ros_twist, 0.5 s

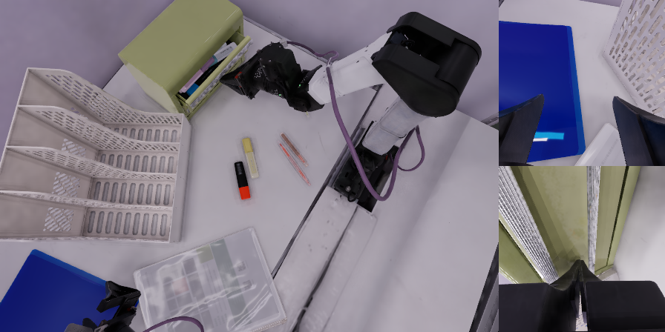R 427 -289 102, 90 -9 -44, -43 6 -90, 0. L 359 320 96, 98 2 -19, 5 -99 12, 87. Camera 150 21 736, 14 -21 -97, -85 -53 -1

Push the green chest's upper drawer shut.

right_twist: {linear: {x: 0.059, y: -0.005, z: 0.000}, angular: {x: 0.01, y: 0.03, z: -0.01}}
right_gripper: {position: 0.000}
left_twist: {linear: {x: 0.000, y: 0.000, z: 0.000}, angular: {x: 0.00, y: 0.00, z: 0.00}}
left_gripper: {position: 0.087}
